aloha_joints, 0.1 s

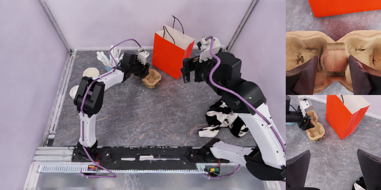R joints 35 63 93 -50 17 3, 263 -171 415, 90 29 -33, 33 -94 6, 86. L joints -25 120 85 1 17 12, 492 26 91, 59 -60 -54, -72 -70 0, 53. Camera -172 4 953, 49 3 -87, 1 -100 -3
[-0.436, 2.098, 1.479, 0.014, 0.296, 0.208, 0.62, 0.615, 1.095, 1.622, -0.876, 0.296, 0.048, 1.00]

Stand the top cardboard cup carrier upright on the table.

[-0.441, 2.100, 1.451, 0.039, 0.288, 0.202, 0.60, 0.615, 1.095, 1.622, -0.876, 0.296, 0.048, 1.00]
